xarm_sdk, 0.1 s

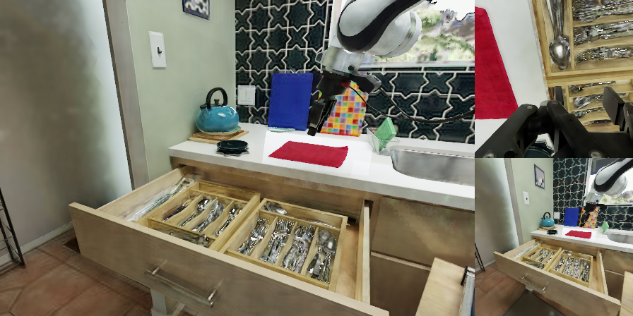R 472 -113 152, 27 3 -96, -18 98 -1, 48. Camera 131 530 310, 68 -66 -33, -70 -72 0
arm.set_servo_cartesian([472.0, -113.4, 152.1, -179.1, 15.6, -169.4])
arm.set_gripper_position(463)

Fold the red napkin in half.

arm.set_servo_cartesian([504.3, -144.4, 139.3, -179.6, 17.2, -166.6])
arm.set_gripper_position(421)
